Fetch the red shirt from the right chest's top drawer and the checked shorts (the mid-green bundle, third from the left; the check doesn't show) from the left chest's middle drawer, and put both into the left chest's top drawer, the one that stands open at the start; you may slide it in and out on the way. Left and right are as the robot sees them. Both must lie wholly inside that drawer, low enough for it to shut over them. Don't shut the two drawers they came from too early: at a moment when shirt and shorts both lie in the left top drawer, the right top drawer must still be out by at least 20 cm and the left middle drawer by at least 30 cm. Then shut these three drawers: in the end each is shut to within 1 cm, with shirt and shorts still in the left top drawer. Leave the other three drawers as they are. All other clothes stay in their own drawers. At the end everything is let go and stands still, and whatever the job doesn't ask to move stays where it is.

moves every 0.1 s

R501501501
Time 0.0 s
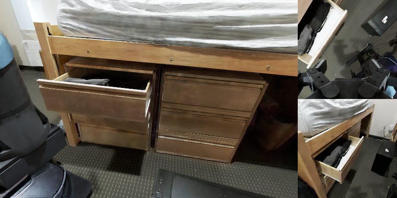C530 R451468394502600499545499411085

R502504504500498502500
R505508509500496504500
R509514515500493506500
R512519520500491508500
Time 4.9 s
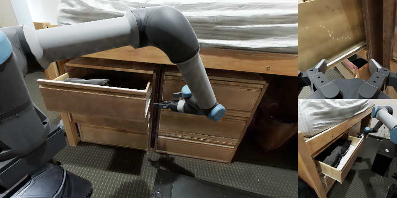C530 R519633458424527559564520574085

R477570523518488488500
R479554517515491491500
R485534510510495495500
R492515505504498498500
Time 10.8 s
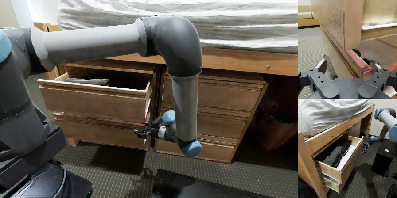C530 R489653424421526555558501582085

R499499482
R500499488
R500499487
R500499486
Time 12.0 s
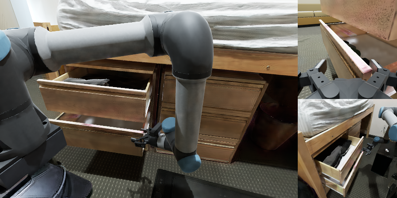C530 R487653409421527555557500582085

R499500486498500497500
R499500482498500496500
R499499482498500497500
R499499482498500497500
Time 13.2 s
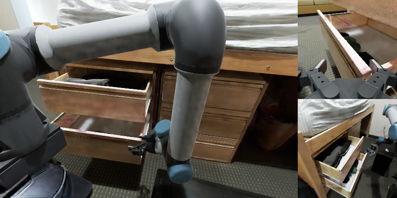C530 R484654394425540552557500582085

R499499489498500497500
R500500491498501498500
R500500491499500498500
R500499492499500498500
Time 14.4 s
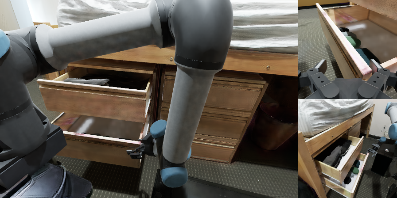C530 R483654388428547551557500582085

R500499496
R500500496499500499500
R500500496
R499500496
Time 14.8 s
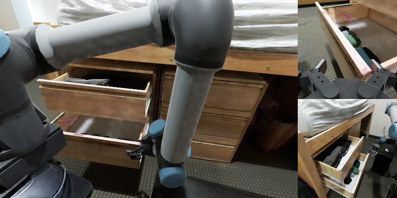C530 R483654387428548550557500582085

R500499496
R500499496500500499500
R500499496
R500500496
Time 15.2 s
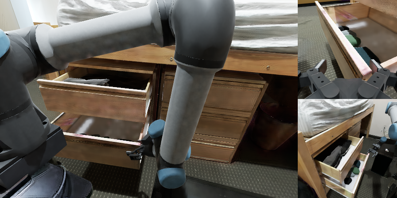C530 R483654386429549550557500582085

R500500496499500499500
R500499497
hold
hold
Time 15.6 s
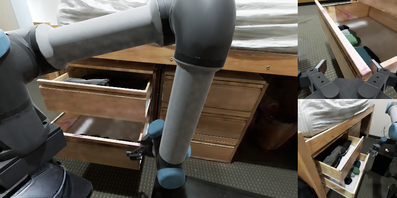C530 R483654385429550549557500582085

hold
hold
R506489501
R511478502
R522461503499504501500
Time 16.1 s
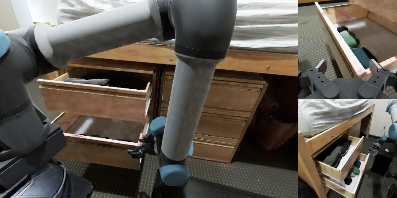C530 R486649385429550550557500582085

R527453502497507503500
R533447502495513505490
R533448502493516507490
R534448501492519507484
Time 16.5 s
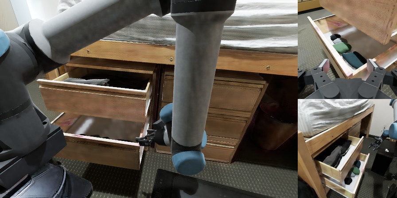C530 R497631385434549557569509572075

R534449501492519508493
R535449501492518507487
R535449501492518508493
R535448501492518507487
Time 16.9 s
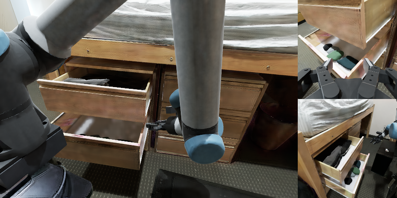C530 R509612385444549566582523553061

R534448501492519507493
R522467501495512504494
R509486500498505502500
hold
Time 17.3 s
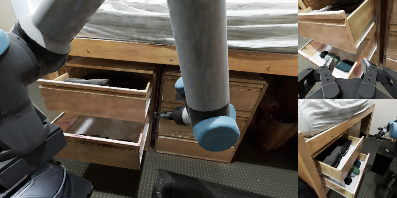C530 R516602385450550571587529540055

hold
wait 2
R501499502501501501500
R502497510502503503500
R503492521503505506500
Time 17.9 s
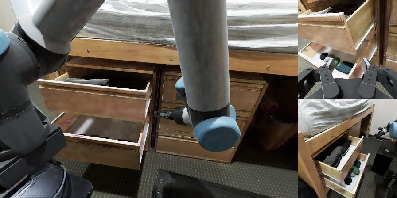C530 R517601387451548573587531539055

R503488533505507509500
R504483542507510512500
R506480550508512516500
R509476556508514519500
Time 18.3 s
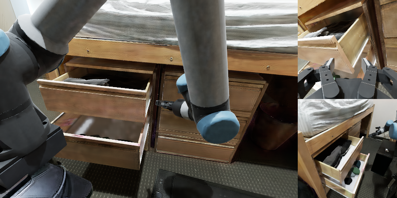C530 R519594402454534582586541531055

R512475561508515522500
R514474564508516523500
R517475566507517526500
R520477566507518527500
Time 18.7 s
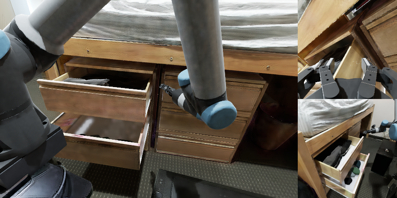C530 R526585424466512593576562519055

R522481564506519529500
R524485561505519529500
R524490558503518530500
R525496555502518529500
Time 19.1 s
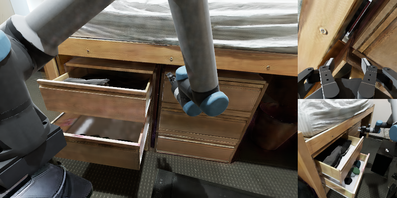C530 R536579445488497599552585509055

R524502551501518528500
R522507545501517527500
R519510539500516525500
R516513535500515523500
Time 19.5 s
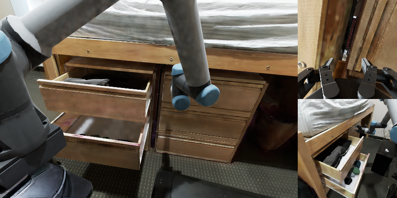C530 R545581461511494599523597503055

R514515530499514519500
R510516524499512516500
R507514518499509513500
R504511513499507510500
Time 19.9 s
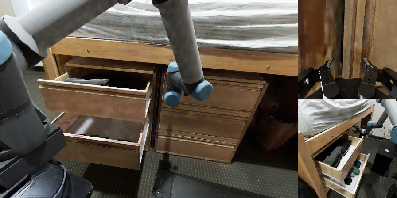C530 R549586468527498596504600501055

R502508508499504506500
R500505504499502503500
R499502502
R498501502
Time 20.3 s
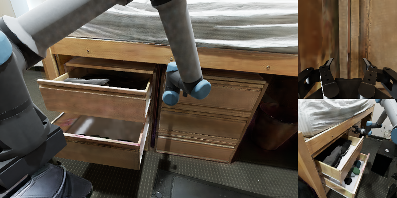C530 R550587469529500596500600500055

R498501502
R498501502
hold
hold
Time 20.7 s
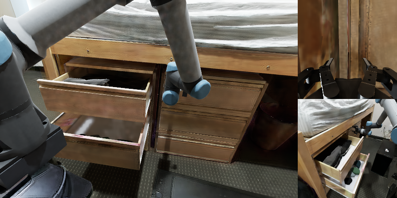C530 R550587470529500596500600500055

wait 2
R501500503
R501500506
R501500508
R501500507
R501500507
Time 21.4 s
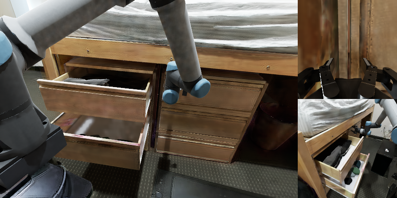C530 R550587473529500596500600500055

R501500505
R500500505
R500500504
R500501504
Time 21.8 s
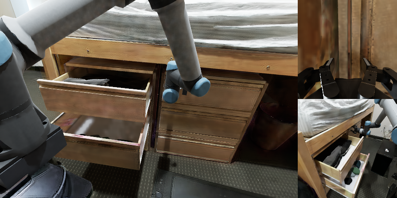C530 R550587474529500596500600500055

R500501504
R500501503
R500500503
R500501503
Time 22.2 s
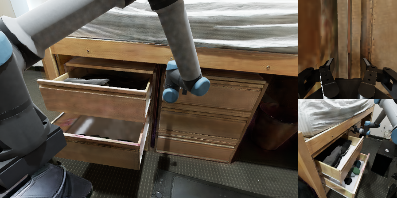C530 R551587475529500596500600500055

R500501503
R500501503
hold
R500499501
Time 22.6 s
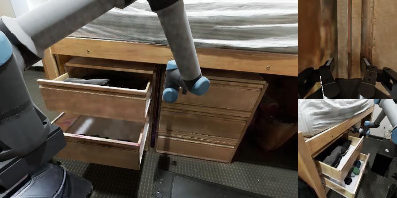C530 R551587476529500596500600500055

R500497500
R500496500
R500494500
R500495500
R500496500
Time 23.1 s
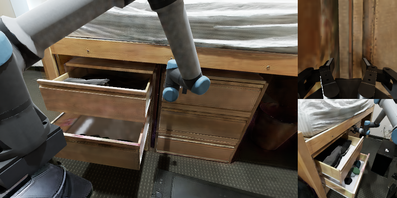C530 R551586476529500596500600500055

R500497500
R500497500
R500498500
R500498500
R500498500
R500498500
R501498501
R501498501
R501498501
R501498500
R501498500
R501498500
R500498494
R499498489
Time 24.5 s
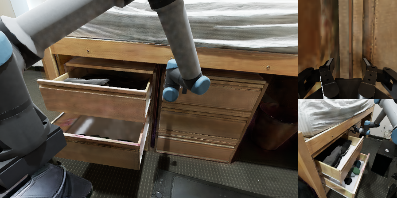C530 R550586475529501596499600500055

R498498484
R499498483
R498498483
R498498483
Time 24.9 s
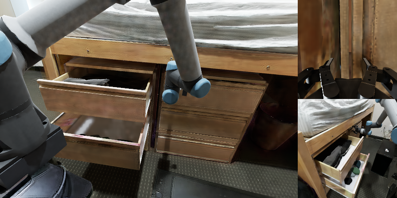C530 R549586470529501596499600500055

R499498483
R499498483
R499498483
R499498487
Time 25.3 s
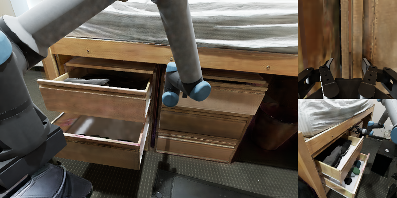C530 R548586464529501596499600500055

R499498487
R499498486
R499498483
R499498483
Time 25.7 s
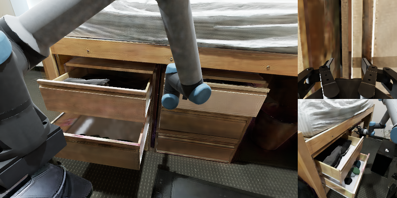C530 R547586459529501596499600500055

R499498483
R499498482
R499498483
R499498486
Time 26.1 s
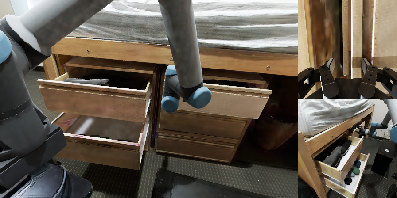C530 R546586453529501596499600500055

R499498487
R499498485
R499498483
R499498483
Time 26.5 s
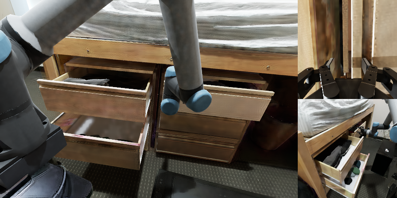C530 R545586448529501596499600500055

R499498483
R499498483
R499498483
R499498487
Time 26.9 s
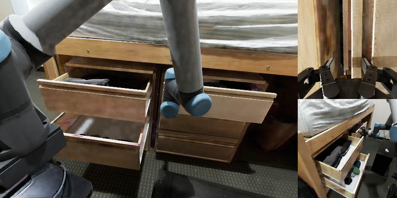C530 R544586442529501596499600500055

R500500490
R501503493
R500503490
R500503485
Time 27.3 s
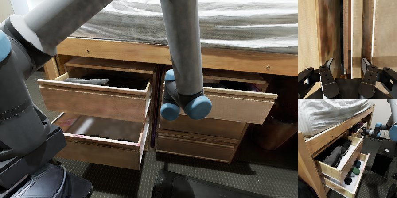C530 R544586439529500596500600500055

R498503481
R499503487
R498492489504498506506
R498480490508495513506
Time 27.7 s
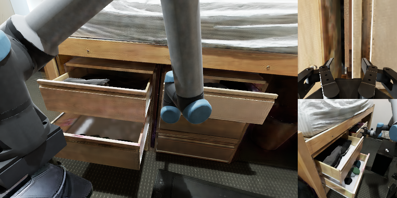C530 R543584435527498596497600503058

R498472486511493518511
R498472486510492518506
R498472485510493517511
R497472486510493517506
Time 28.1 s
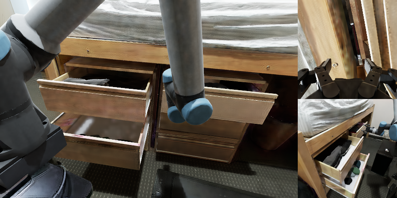C530 R542573431519489598476596515069

R498483490507496512505
R499495495503498506500
R501503498
R500504498
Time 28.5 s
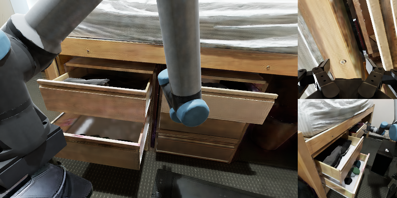C530 R542569429517486598469593519072

R500504498
R500504498
R500503499
R500502499
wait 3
R498500502500499500500
R493498505499496500500
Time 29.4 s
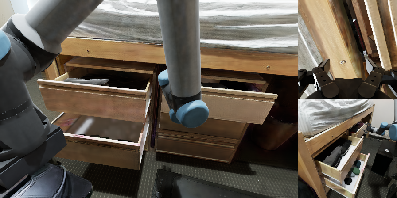C530 R541570429517486598469593519072

R485496510499491500500
R477494515497485500500
R471494519495481499500
R466495521492478499500
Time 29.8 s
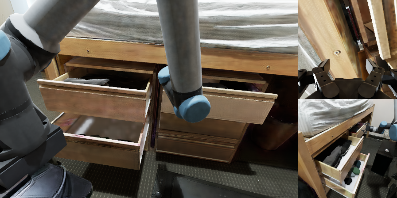C530 R533569434499491600466594508072

R463498520489476498500
R462502518486475498500
R464507515482476496500
R469512512478478495500
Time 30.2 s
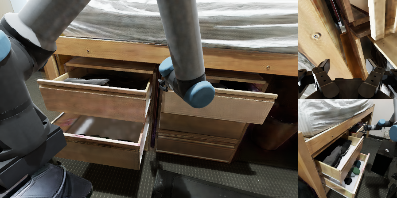C530 R520571440469510595469593480072

R477517508473481492500
R486519504471485490500
R497520502469490488500
R509518500470495487500
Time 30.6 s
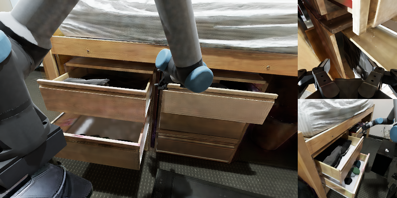C530 R516579441457546578484581443072

R520514500470500485500
R529508499472505483500
R536501500475509482500
R540495500479512482500
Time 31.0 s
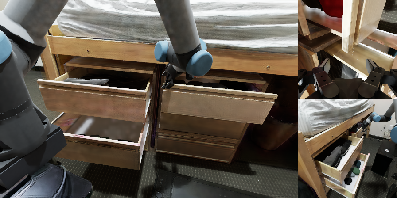C530 R526583440473577558492558419072

R541489501482514482500
R539484502486514483500
R536480503490514484500
R530480503493512487500
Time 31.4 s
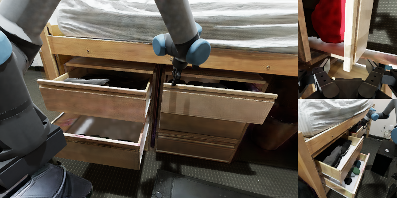C530 R539579439498589545487544411072

R523482503495510490500
R514487502497505494500
R507491503499502497500
R502494503
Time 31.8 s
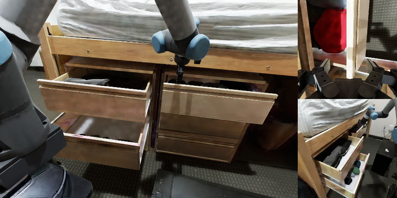C530 R544577439506591541484541410072

R501495503
R501496502
R501496502
R500496502
R500497501
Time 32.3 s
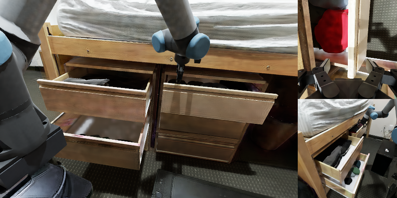C530 R544576439507591541484542411072

R500498501
hold
hold
R502521504497500500500
R503563511490500501500
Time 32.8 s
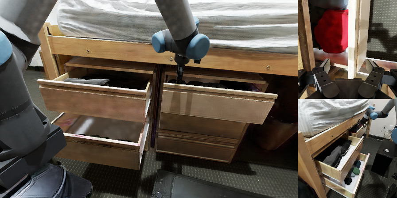C530 R544580440507592539484540410072

R502582514487500502500
R499557509491500501500
R498520503
R498503500
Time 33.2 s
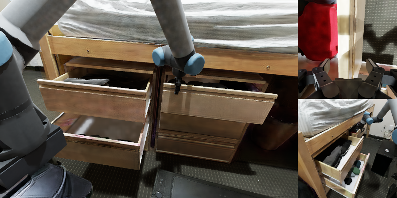C530 R545596443506595531484531406072

R499502500
R499503499
R499503499
R499502499
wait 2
R499501498
R499501497
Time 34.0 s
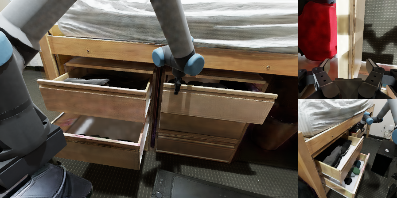C530 R544597443506595530484531406072

R499501495
R500499494
R500499492
R501498492
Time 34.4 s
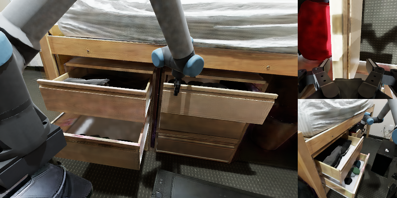C530 R544598441505595530484531406072

R501497492
R501496493
R501496493
R501497493
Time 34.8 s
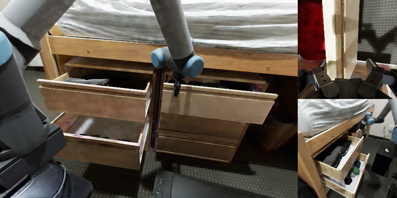C530 R543598438505595530484531406072

R501497489
R500497485
R500497485
R500497485
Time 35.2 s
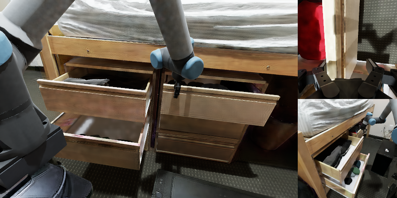C530 R542598434505595530484531406072

R500497485
R500497483
R500497483
R500497483
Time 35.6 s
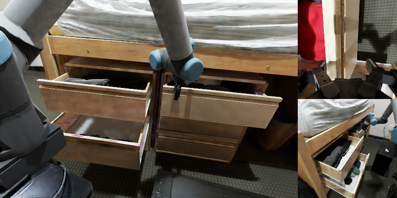C530 R541598429505595530484531406072

R500497482
R500497482
R501497488
R500497488
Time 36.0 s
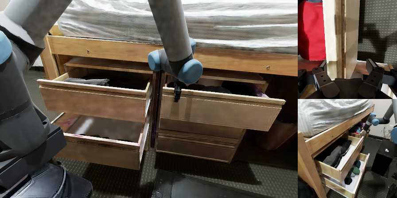C530 R541598423505595530484531406072

R500497487
R500497483
R500497483
R500497483
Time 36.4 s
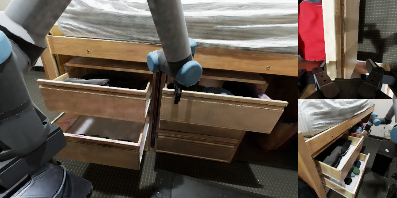C530 R540598418505595530484531406072

R500497483
R500497483
R501497488
R501497488
